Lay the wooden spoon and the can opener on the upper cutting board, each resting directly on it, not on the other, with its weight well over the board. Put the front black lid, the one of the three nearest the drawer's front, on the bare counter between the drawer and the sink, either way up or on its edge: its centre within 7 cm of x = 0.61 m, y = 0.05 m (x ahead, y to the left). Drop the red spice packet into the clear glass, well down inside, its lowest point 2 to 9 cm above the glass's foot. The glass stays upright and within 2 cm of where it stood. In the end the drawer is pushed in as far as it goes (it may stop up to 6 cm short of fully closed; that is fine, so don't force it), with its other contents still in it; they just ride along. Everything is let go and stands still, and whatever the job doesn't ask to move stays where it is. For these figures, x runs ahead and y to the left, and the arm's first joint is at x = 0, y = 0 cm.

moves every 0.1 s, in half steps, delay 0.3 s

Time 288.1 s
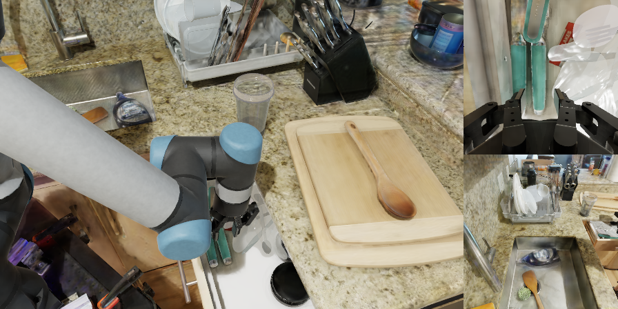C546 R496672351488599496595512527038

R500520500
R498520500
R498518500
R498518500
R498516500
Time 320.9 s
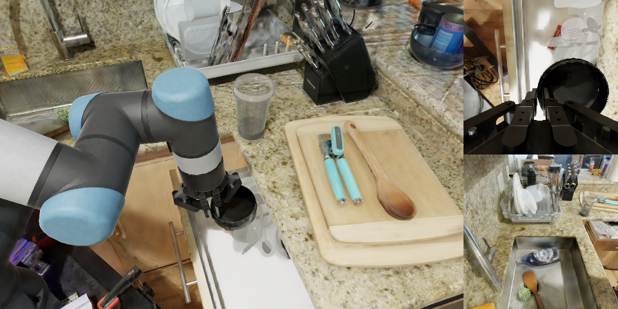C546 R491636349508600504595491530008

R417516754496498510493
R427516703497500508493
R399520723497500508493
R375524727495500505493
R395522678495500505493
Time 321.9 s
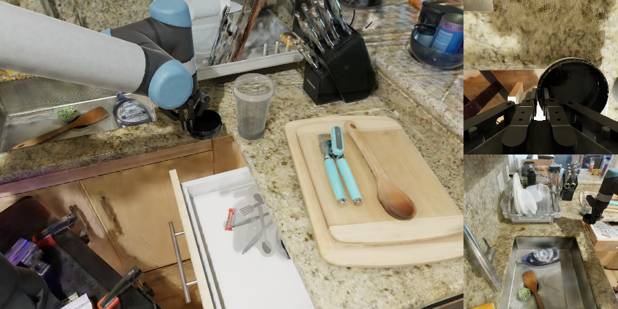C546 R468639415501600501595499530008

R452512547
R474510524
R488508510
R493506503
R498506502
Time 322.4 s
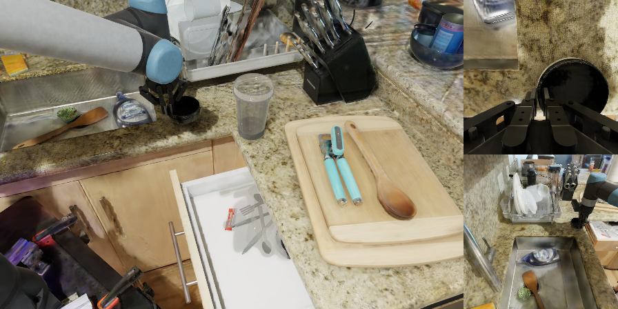C546 R455641430501600501595499530008

R498506500
R500504500
hold
hold
hold
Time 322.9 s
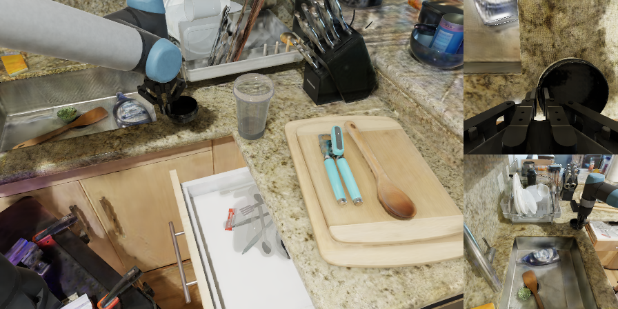C546 R455642431500600500595500530008

R500502498
R500506498
R500510498
R500512498
R500514498
R500514498
R500512498
R498512498
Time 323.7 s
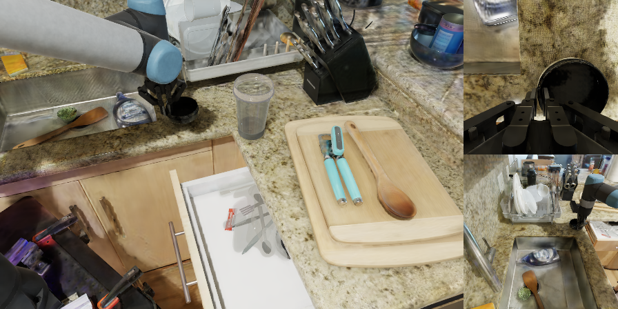C546 R455643431500600500595500530008

R498512498
R498512498
R499512496
R499512496
R499510496
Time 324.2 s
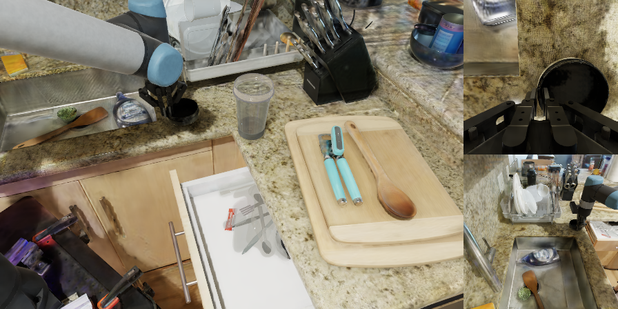C546 R455645431500600500595500530008

R498510498
R498510498
R498512498
R498512498
R499510496
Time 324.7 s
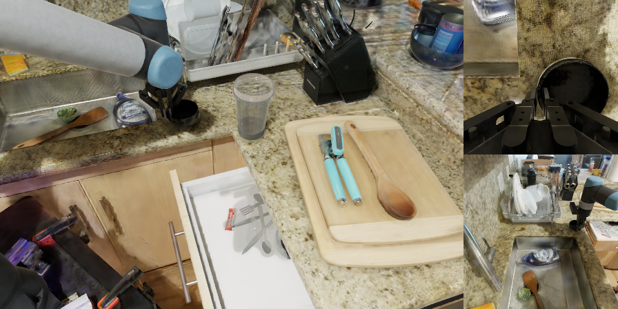C546 R455646431500600500595500530008

R499508496
R499506496
R498504498
R498504498
R498504498
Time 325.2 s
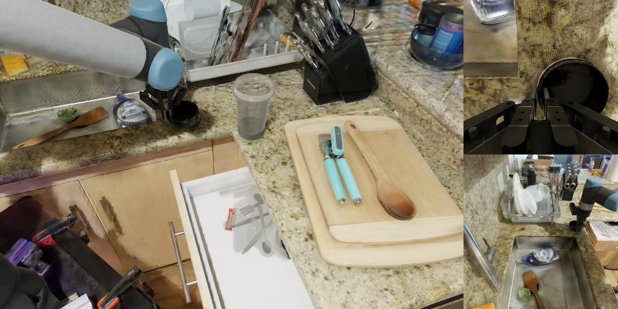C546 R455647431500600500595500530008

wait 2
R500500498498500502523
R500498500498500502523
R502498500498500500523
R502498502500500500523
R502496502500500500516
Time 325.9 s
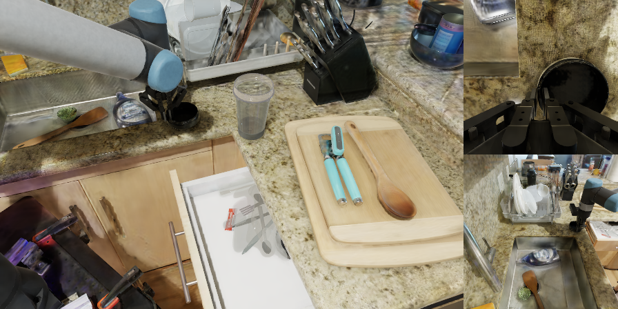C546 R454648431500600500595500530008

hold
hold
hold
hold
hold
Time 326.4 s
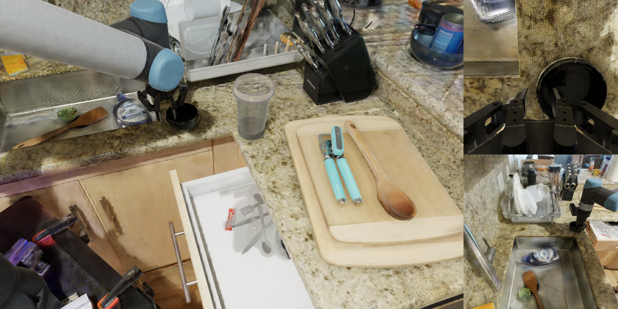C546 R455647431500600499595501530030

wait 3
R500488500
R500476500
R500466500
R500456500
R502450500
R502446500
R502448500
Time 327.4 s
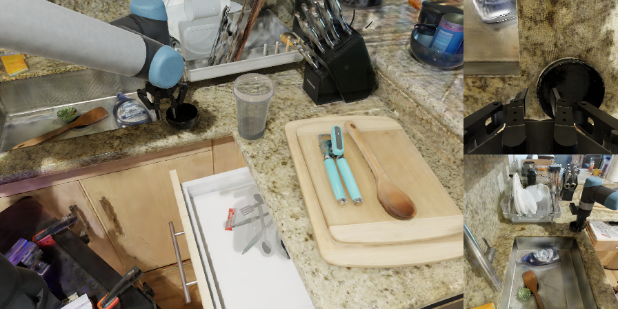C546 R454645431499600499595501530030

R502460500
R500472500
R500482500
R500488500
R502492500
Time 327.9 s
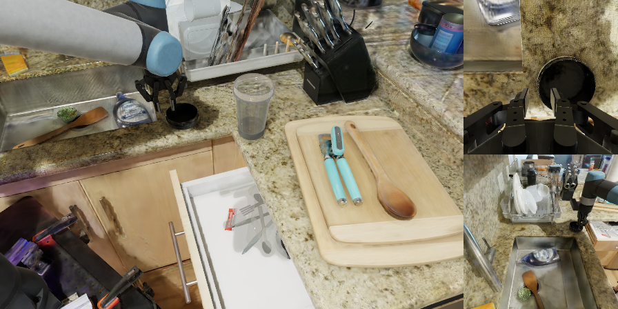C546 R454639431499600499595501530030

R502492500
R502494500
R500496500
hold
hold
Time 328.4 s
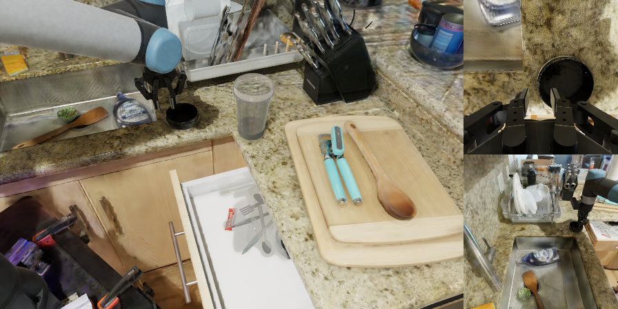C546 R455637431499600499595501530030

hold
R514504486500502500500
R555512450500510500500
R606524393500522500500
R655538328500534500500
R634534345500530500500
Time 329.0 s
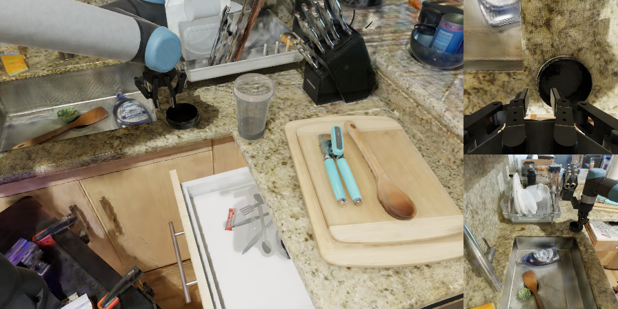C546 R456637430500600500595500530030

R650544299500538500500
R648548260500544500500
R615540300500536500500
R610544270500540500500
R590546265500542500500
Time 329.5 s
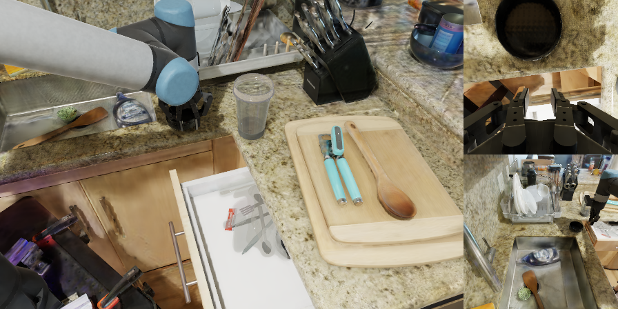C546 R477642406500600500599500514030

R575544271500540500500
R553538308500534502500
R532526365500524502500
R515518419500514502500
R505510456500508500500
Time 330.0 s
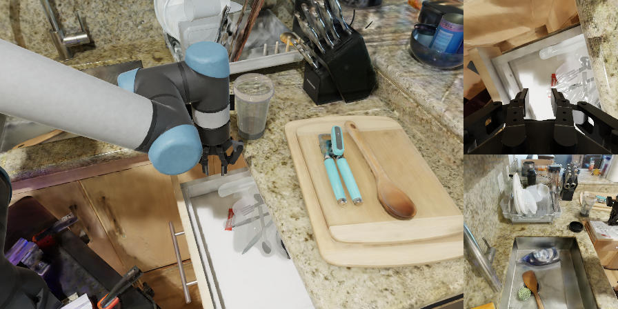C546 R492648372500600500600500493030

R499508480
R498506489
R497504495
R496504497
hold
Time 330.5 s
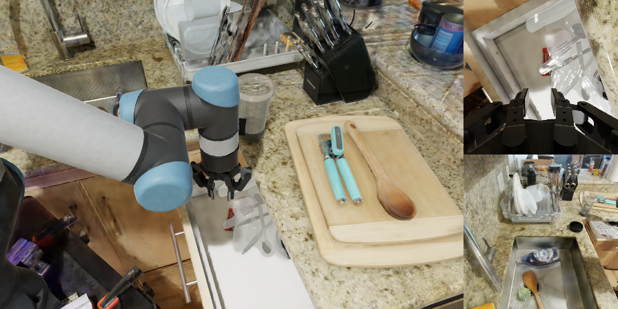C546 R495650363500600500599500487030

hold
hold
hold
hold
R505530517
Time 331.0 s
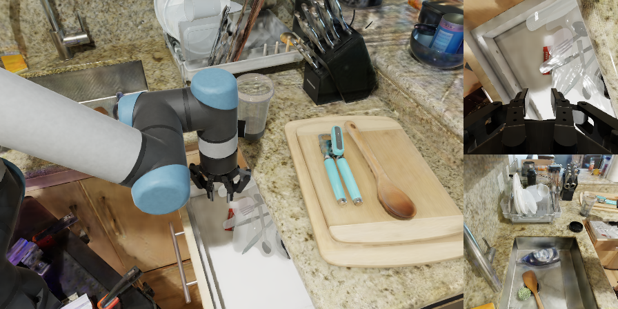C546 R494650362500600500599500487030

R510600552
R506670586
R499690593500502502500
R494656576
R490606551
R491562529
R494532515
R497516508
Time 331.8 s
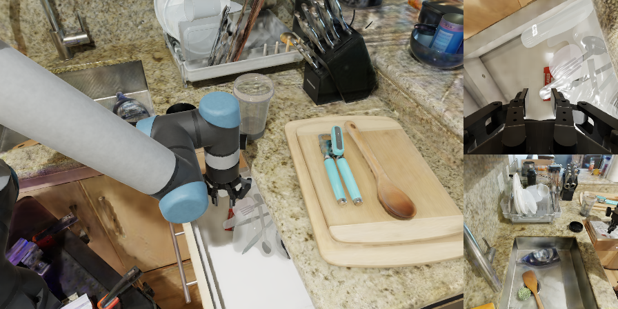C546 R495672373500600500599500486030

R497510506
R497506504
hold
hold
hold
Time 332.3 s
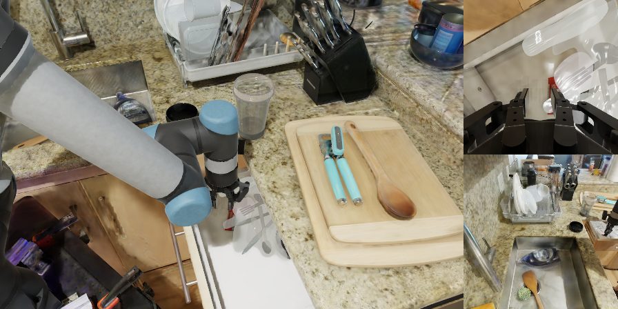C546 R494676375500600500599500485030

R502496500
R502496498
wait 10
R502512502
R502522502
R504532503
R504540503
R502538502
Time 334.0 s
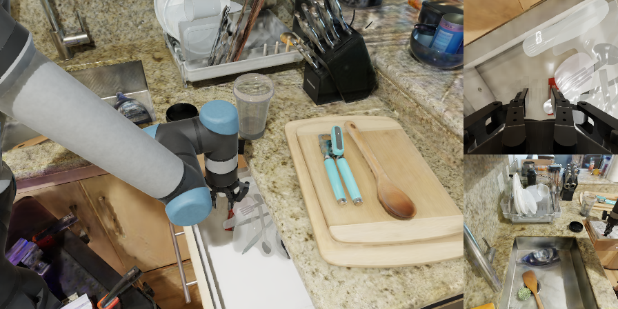C546 R495676375500600500599500486030

R502534502
R500528500
R500522500
R498518500
R498516500
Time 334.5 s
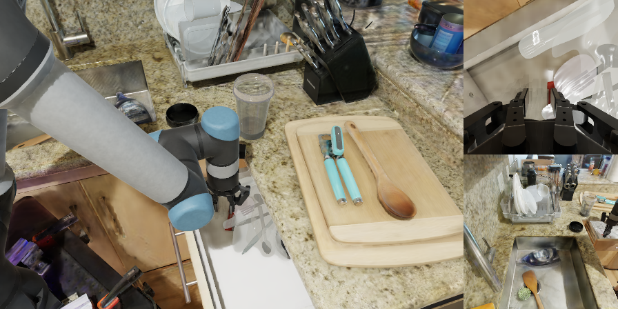C546 R495680375500600500599500486030

R492512497
R489510492
R484508487
R480508485
R479506482
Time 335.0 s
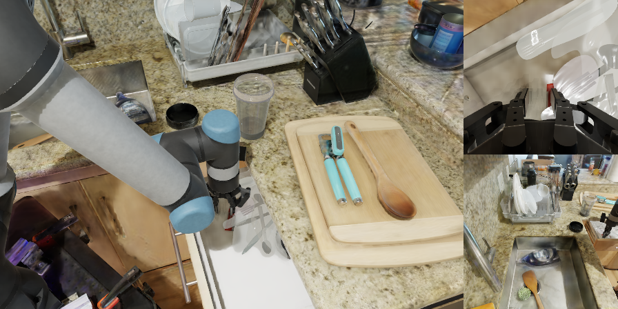C546 R495681375500600500599500486030

R477504480
R477504480
R475504480
R480502485
R483498489
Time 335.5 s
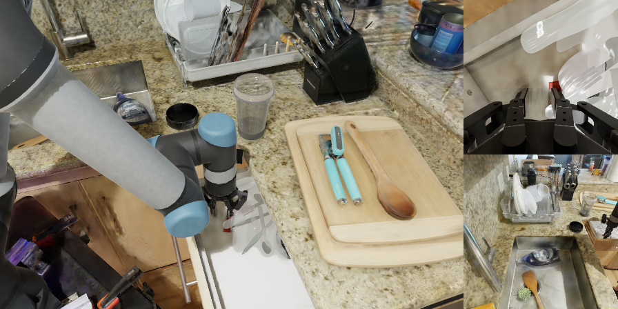C546 R493682373500600500599500486030

R489490494
R492480497
R498482489
R501486482
R501492480
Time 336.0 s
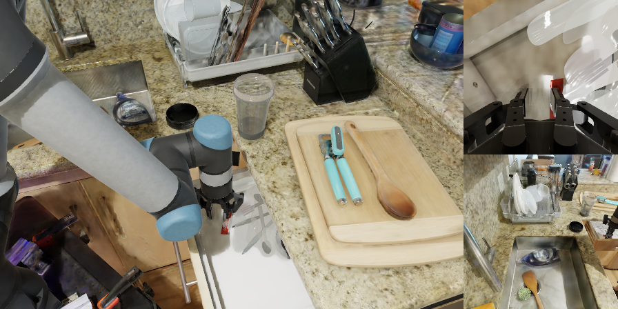C546 R491681371500600500599500485030

R502496476
R502498476
R502498476
R502498476
R502498478
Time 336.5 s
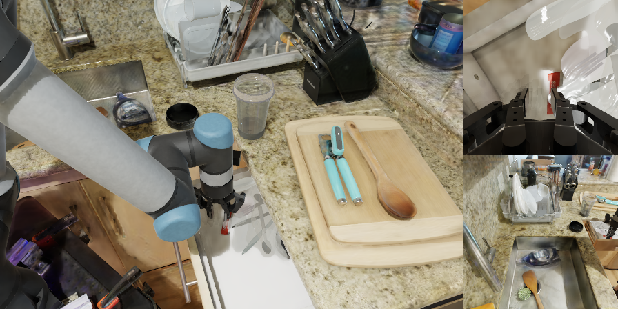C546 R492679369500600500599500485030

R502500478
R501500480
R501500482
R501500484
R501500484
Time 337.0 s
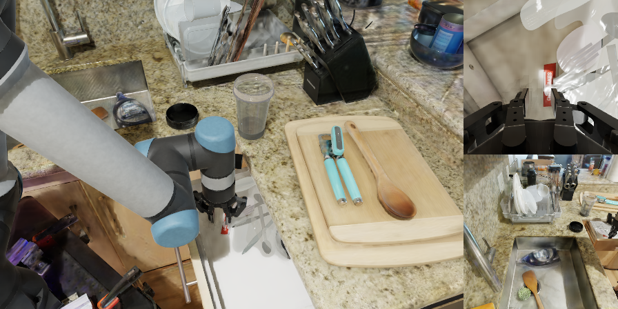C546 R493678365500600500599500485030

R500502486
R498502488
R498502488
R498502489
R497502491
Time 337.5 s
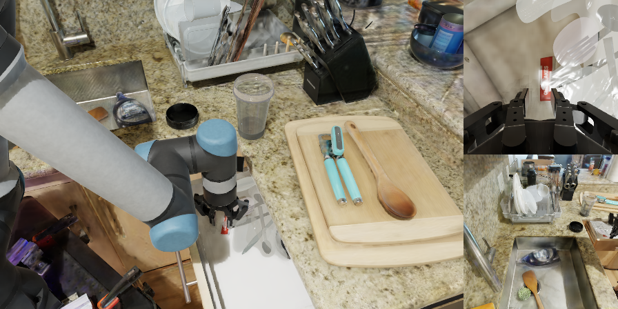C546 R494678363500600500599500485030

R497502491
R497502491
R497500491
R497500491
R497500491
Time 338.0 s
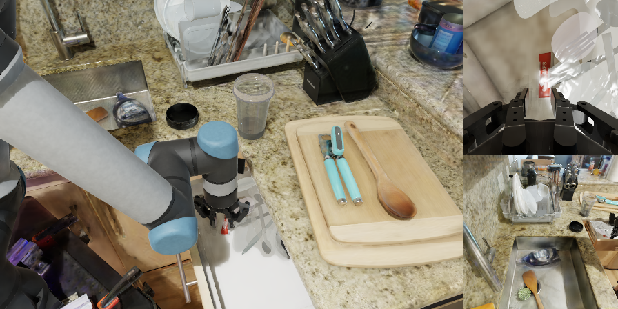C546 R494678362500600500599500485030

R497502491
R497502491
R497502491
R497502491
R497502493
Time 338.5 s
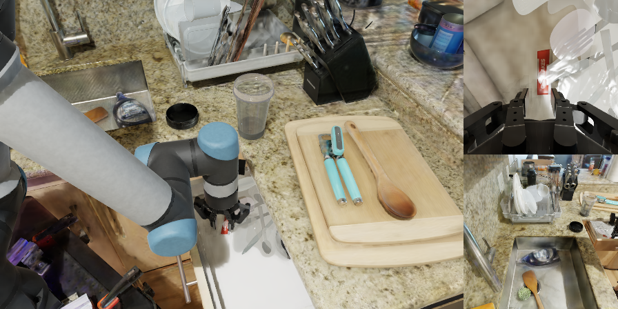C546 R495678361500600500599500485030

R497502495
R496502497
R496502497
R496502499
hold
